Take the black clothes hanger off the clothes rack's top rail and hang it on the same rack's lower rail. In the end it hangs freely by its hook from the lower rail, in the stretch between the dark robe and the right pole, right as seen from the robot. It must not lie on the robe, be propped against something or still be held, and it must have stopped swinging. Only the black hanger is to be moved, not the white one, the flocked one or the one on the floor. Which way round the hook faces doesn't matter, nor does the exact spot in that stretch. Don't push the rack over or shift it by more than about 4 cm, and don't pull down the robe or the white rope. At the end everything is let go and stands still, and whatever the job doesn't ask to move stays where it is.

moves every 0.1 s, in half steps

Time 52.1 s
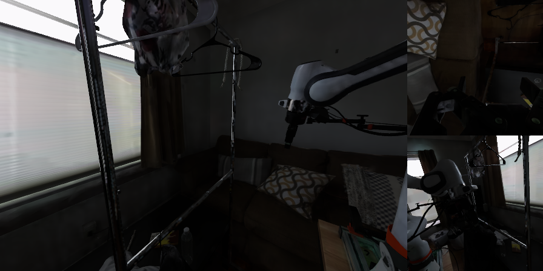C511 R602542407505596529439526425089e656464283

R495482496502498504500
R490466493503496510500
R481428486506492519500
R471396479508490526500
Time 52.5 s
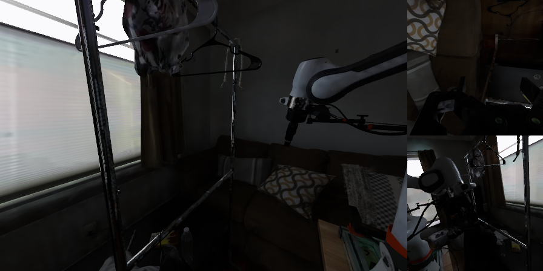C511 R600537407501595532439525425089e658465281

R464368471508486533500
R463352463508484536500
R464346458507482538500
R462346457507480538500
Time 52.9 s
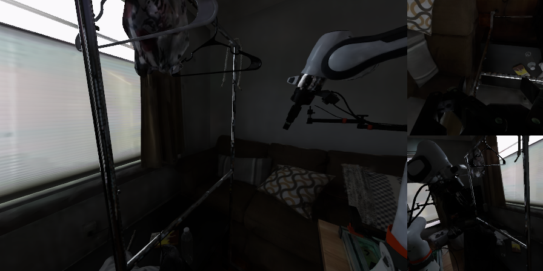C511 R594517404482591538439520423089e666472276

R462350457507480538500
R461352459505480536500
R462352460505480536500
R461352462507478535500
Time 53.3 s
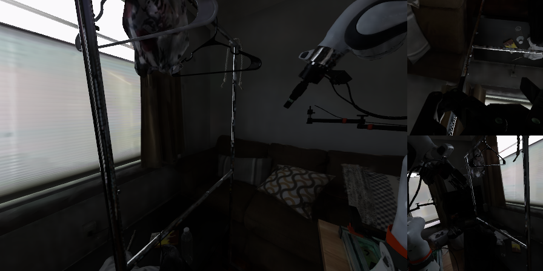C511 R588495399462583542441513420089e674478275

R461352462507478535500
R461352462507478535500
R463352463507478535500
R462350464507478535500
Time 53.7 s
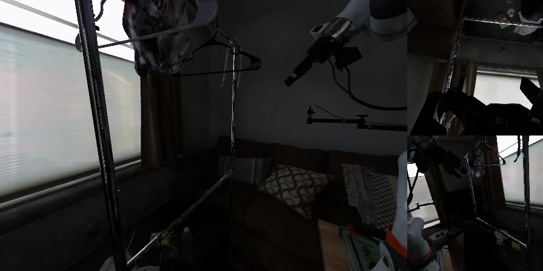C511 R583473394444572542446507416089e679481277

R461350466508478533500
R458348469509480534500
R447348478511480536500
R436350485513482537500
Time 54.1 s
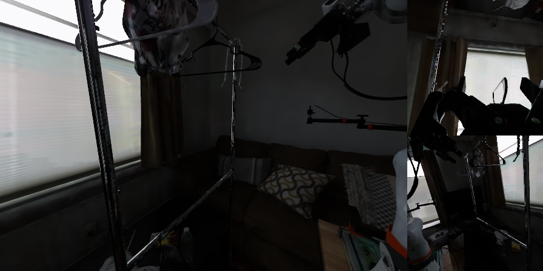C511 R577452389429558541452503412089e682481282

R420360498511484536500
R404370509511484533500
R397394521509488529500
R394414529508490523500
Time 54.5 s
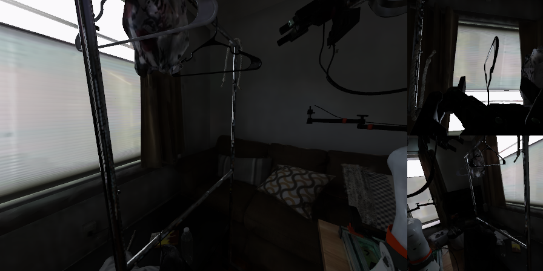C511 R566434388418542539458500409089e683478289

R398430534507492518500
R427450528504496511500
R434458529503496510500
R443464527504498508500
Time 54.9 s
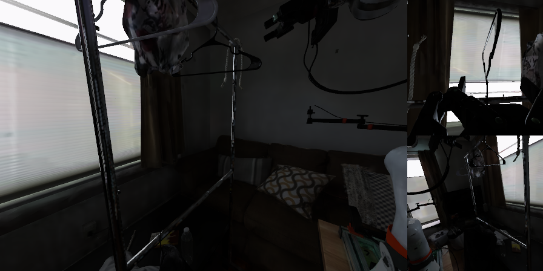C511 R555429392415535538459499409089e679473295

R445466527504496508500
R448470524504496508500
R453472523504496505500
R464476518504496505500
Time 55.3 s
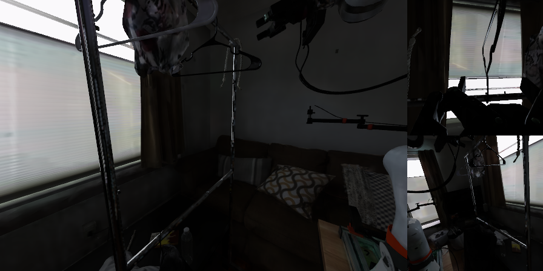C511 R548427394413532538459499409089e676470298

R470478517
R474478515
R474480515
R471480516503496502500
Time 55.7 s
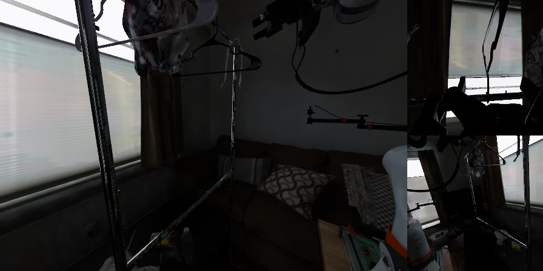C511 R546426395413531538459499409089e675468300

R471480516505496504500
R474482515505498504500
R478484513
R484484511
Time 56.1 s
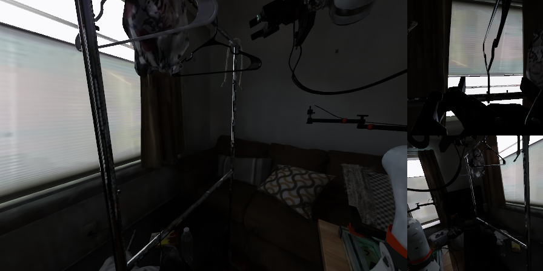C511 R544425396413530539459499409089e674467301

R487484508
R490484507
R491484506
R491486506
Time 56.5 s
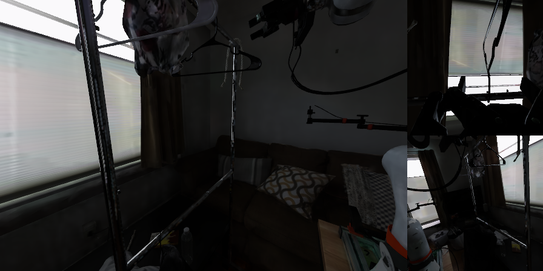C511 R543425396413530539459499409089e673467301

R491488506
R491492506
R495496504
hold
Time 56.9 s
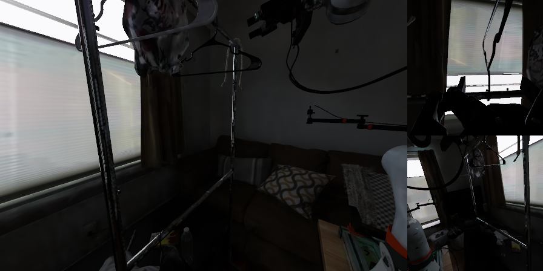C511 R542424397412529538460500408089e672466302

hold
hold
hold
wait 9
R500504500
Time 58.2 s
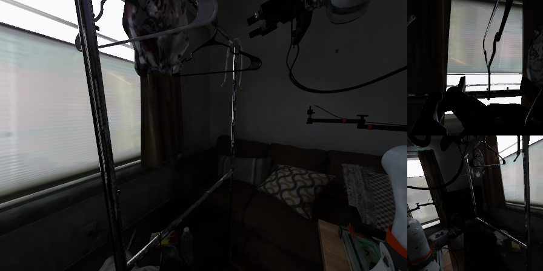C511 R542423397412529538460500408089e672466302

R482506504496498495471
R464508508494498491471
R437512518490498483474
R414510526488498476484
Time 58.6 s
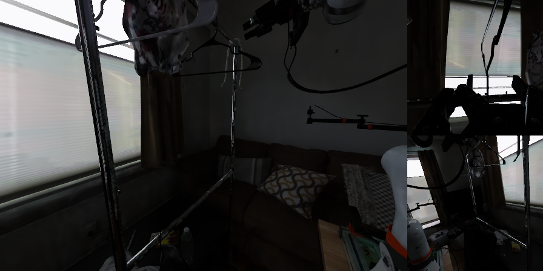C511 R538425397413533536462500408064e669464304

R412502532488500476493
R403498538488502476500
R402498542488504476500
R414496539488504479500
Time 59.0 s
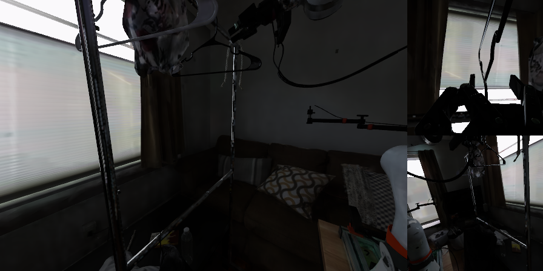C511 R526427400416543533463501407060e658458309

R422496539489506482500
R435496537491506486500
R446494532492506487500
R454494528493504490500
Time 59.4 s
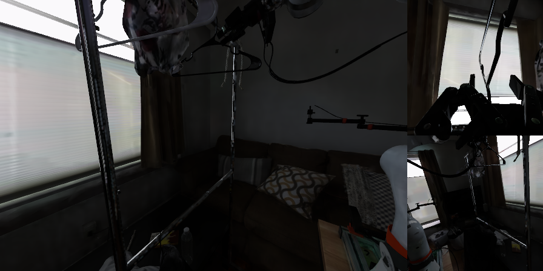C511 R516428404419549533463501407060e647455313

R466494522493504492500
R471494519493504492500
R475496517492504494500
R477494515492504494500
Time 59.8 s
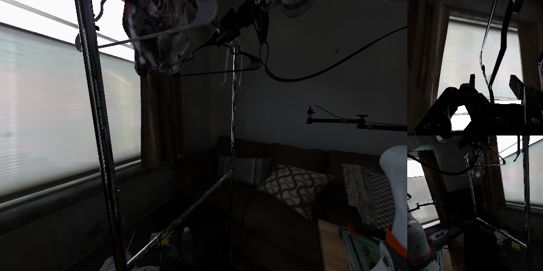C511 R513429406421552533463502407060e642454315

R477496515494504495500
R477496515494504495500
R479498515494504495500
R484496511492504497500
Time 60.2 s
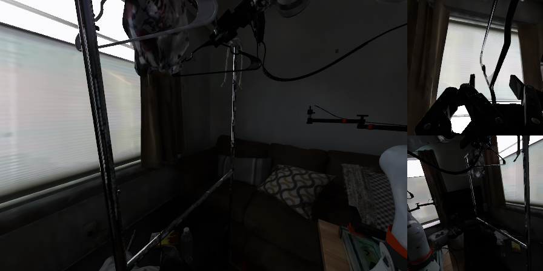C511 R510429407421553532463502407060e639454316

R490496510492504497500
R494494508494504498500
R495494506494504498500
R496496505494504498500
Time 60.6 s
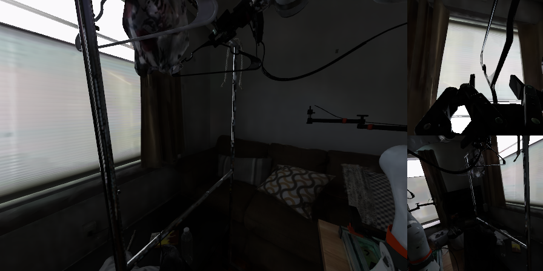C511 R509429408422553532463502407060e638453317

R496496505494504498500
R496498505494504498500
R496498505
R498498503
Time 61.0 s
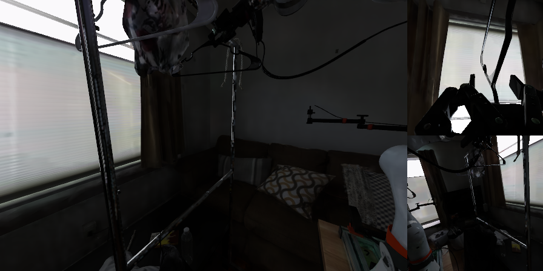C511 R509428408422554532461499408060e637453317

hold
hold
hold
hold
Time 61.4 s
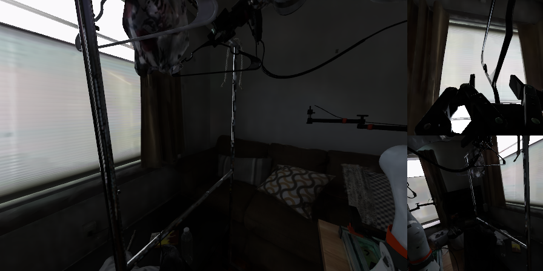C511 R509428408423555532461499408060e636453318

hold
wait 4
R503502500501500498460
R503502500501500498460
R503502500503500500460
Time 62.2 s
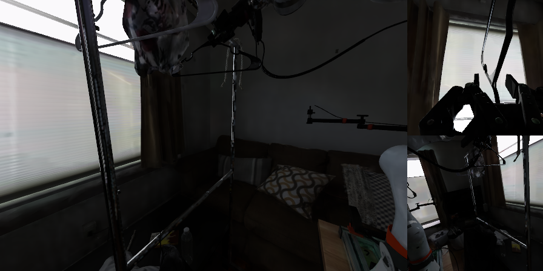C511 R509428408423555532461499408043e636453318

R503502500503500500460
R503502500503500500462
R501502498502500501471
R501502498500500500480
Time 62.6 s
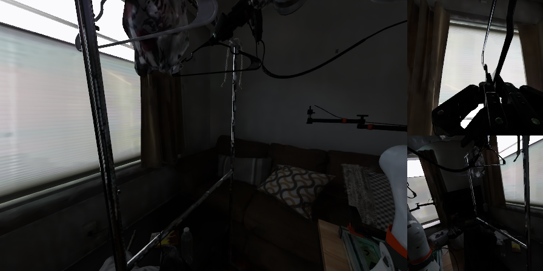C511 R509428408423555533461500408009e636453318

R501502498500500500489
R501502498500500500494
R500502497500500500494
R500502497500500500494
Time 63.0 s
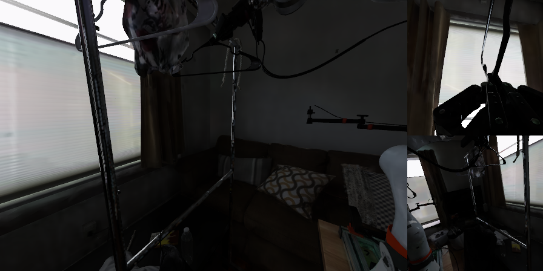C511 R509428408423555533461500408006e636453317

hold
hold
hold
hold
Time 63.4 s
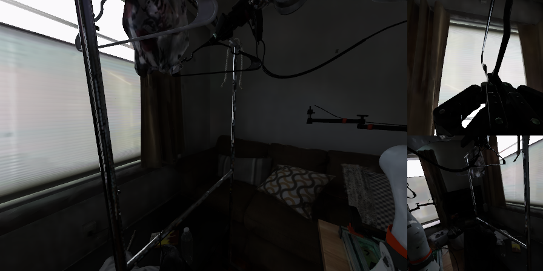C511 R509428408423555533461500408006e636453317

hold
hold
hold
hold
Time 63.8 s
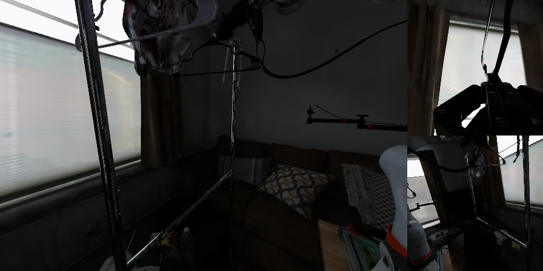C511 R509428408423555533461500408006e636453317

hold
hold
R499488502
R499474502
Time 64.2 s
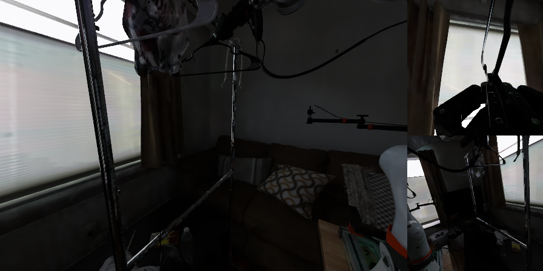C511 R509428408423555533461500408006e636453317

R499456502
R499440502
R517438497
R530442493
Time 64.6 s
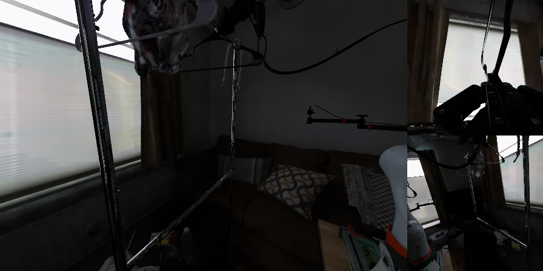C511 R510423406423554532461500408006e636453317

R527458497
R535470496
R539480494
R542484494
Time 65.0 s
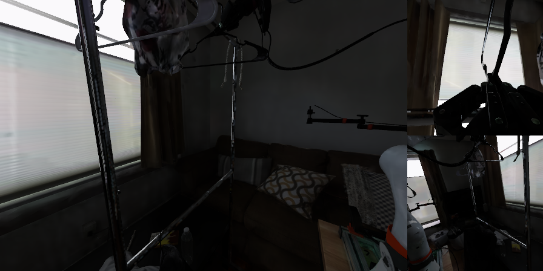C511 R514420405423554533461500408006e638453317

R542488491
R537492490
R533494489
R527494490
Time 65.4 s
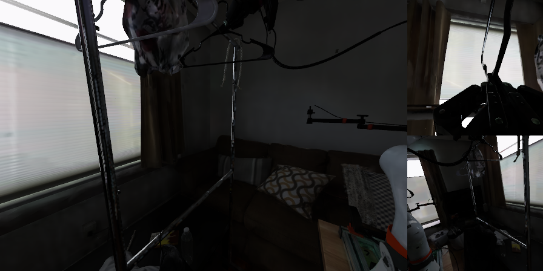C511 R519419404423554533461500408006e642454315

R526494492
R525494493
R524494495
R518494496
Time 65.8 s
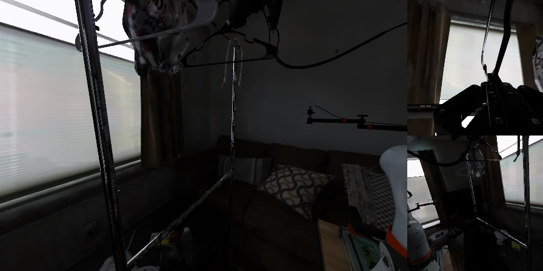C511 R521420402423554533461500408006e644454314

R514494498
R510494500
R509492502
R508492503
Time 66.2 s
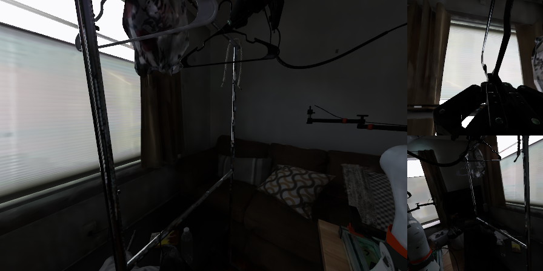C511 R522420402423554532461500408006e645454314

R506492502
R503490502
R500490503
R499492502
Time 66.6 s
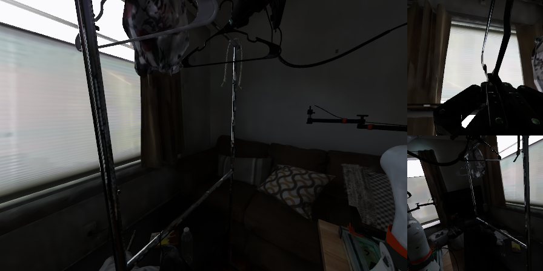C511 R523419402423555533461500408006e645454314

R496494502
R495498504
R494498505
R494500505
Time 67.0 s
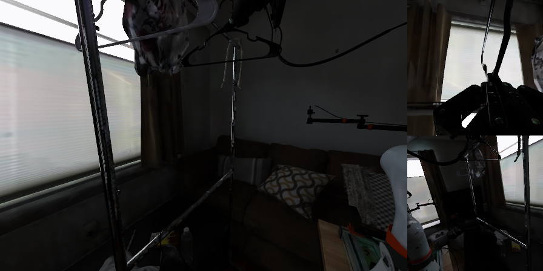C511 R523419402423555533461500408006e644454314

R495500504
hold
hold
hold
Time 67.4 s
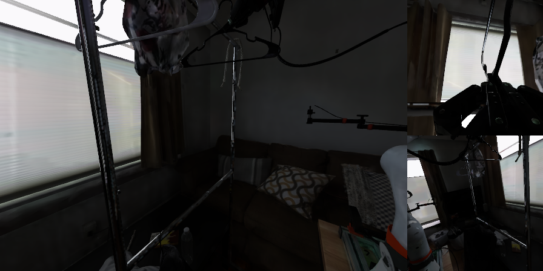C511 R523419403423555533461500408006e644454314

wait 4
R508518499
R514538501
R524566501500498497494
R533586499498496496494
R537590497
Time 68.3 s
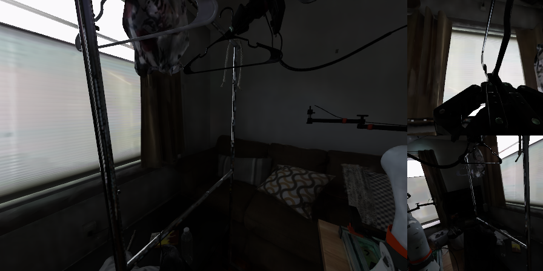C511 R525426404425558532460498408006e647455313

R540594497504496498494
R541598495504494498494
R542604494507494498494
R533582492506494499494
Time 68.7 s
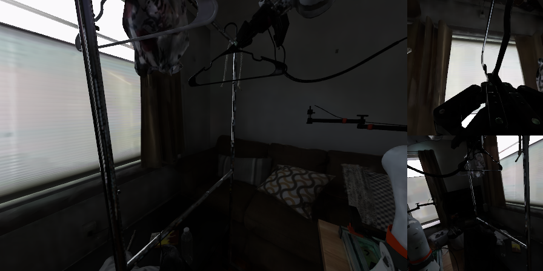C511 R530439405426561530460497408006e653457310

R533584492507494498494
R533588492507494498494
R536596495507496498494
R531580495508496499494
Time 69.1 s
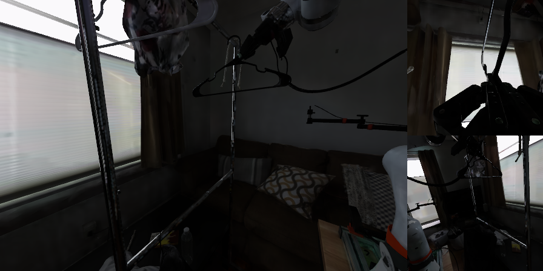C511 R534450405427563528461496408006e658459308

R532584494508496499494
R532588494510496497494
R536598495508494496494
R531580495510496497494
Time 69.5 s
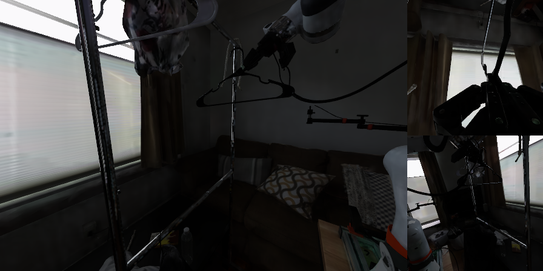C511 R538461405428564527461496408006e663461305

R532582494510494497494
R532586494510494497494
R535598493509494494494
R529582494510496497494
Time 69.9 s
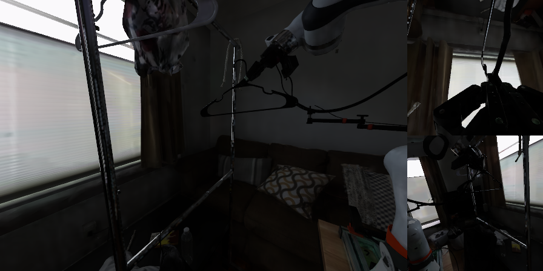C511 R543472406430566526462496408006e666463304

R530584493510496497494
R530588493510494497494
R535598493509494494494
R529580491510494497494
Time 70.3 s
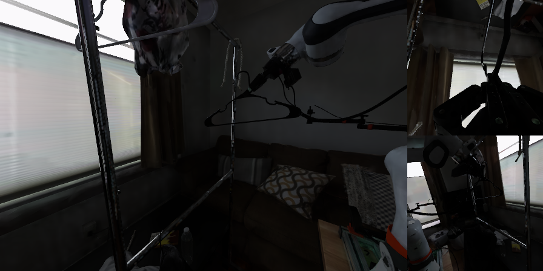C511 R547484407431568525462496408006e669464302

R527582490510494497494
R528586489510494497494
R532598491509494494494
R527580490510494497494
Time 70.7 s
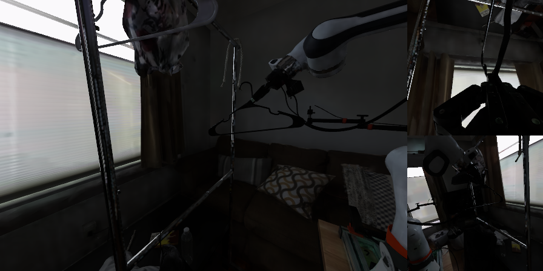C511 R551495407433570524462496408006e672466301

R526582489510494497494
R527586490510494497494
R530596490509494494494
R524580488510492497494
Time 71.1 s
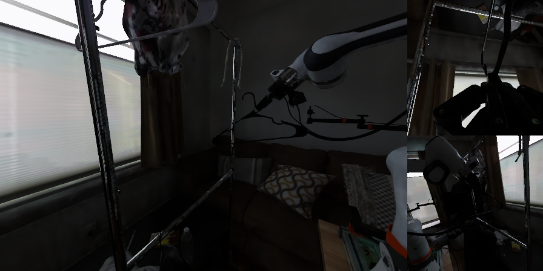C511 R556506408434571524462496408006e673467300

R524582488510492497495
R524586488510492497494
R528596489508492496494
R521580485510492497494
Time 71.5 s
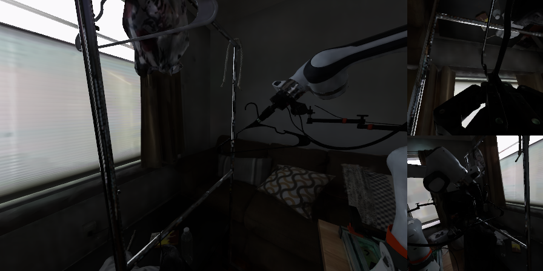C511 R560517409435573523463495407006e675468300

R521580485510492497495
R521584485510492497495
R525594486509492494494
R518578486510492497494
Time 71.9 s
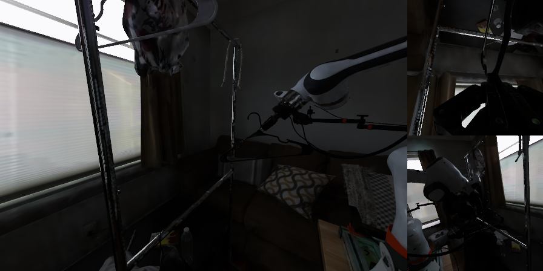C511 R565528409437574522463495407006e675469300

R518582486510492497494
R519586487509492494494
R524598488509492494495
R516582489509492494495
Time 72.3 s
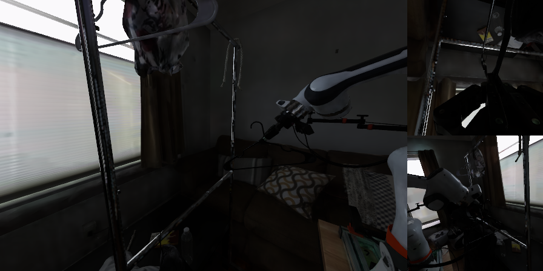C511 R569539409438575521463495407006e676469301

R516584489509492494495
R516588489508492493495
R520598490508492493495
R511582488508490493495
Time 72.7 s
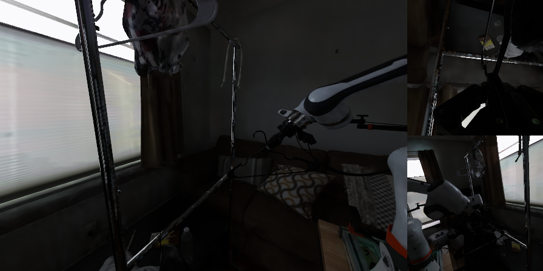C511 R574550410440577521463496407006e675468303

R507586488509490494495
R501588488510490497495
R500600490510490497495
R493584485507490498495
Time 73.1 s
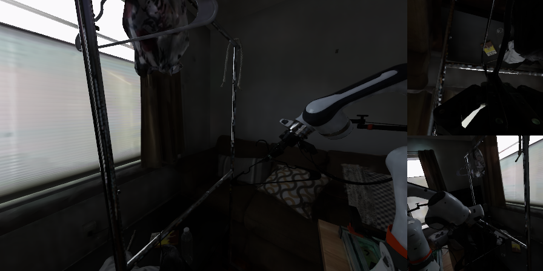C511 R578562411441578521463496407006e675467308

R482584487508488499495
R472586491510488503495
R465598494511490506495
R464580488508490506495
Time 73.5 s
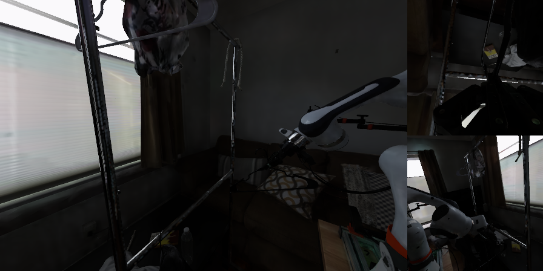C511 R578574413440577521464497407006e675468320

R451578489510490510495
R439574492512490514495
R428580494511492518495
R431560489508490516495
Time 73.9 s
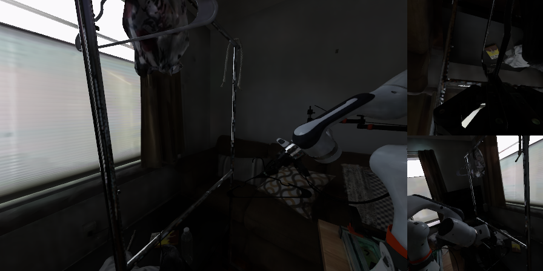C511 R574585416437574524464499407006e676472336

R419554488509490522495
R413550493511490526495
R402558495511492528495
R409546485508490526495
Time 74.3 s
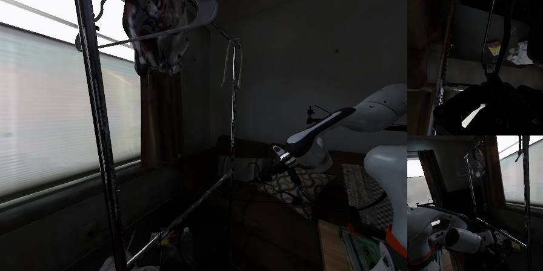C511 R568594419433569527463500407006e678483352

R401546486507490528495
R397546488510490527495
R392552495511492528495
R403540486509492524495
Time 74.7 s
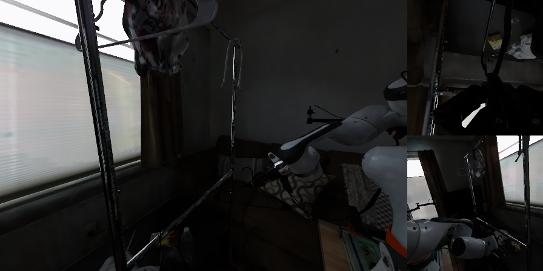C511 R560601422427563527464499407006e680498365

R395538487507492520494
R390536491507492518494
R385536495508492513495
R376538496507492510495
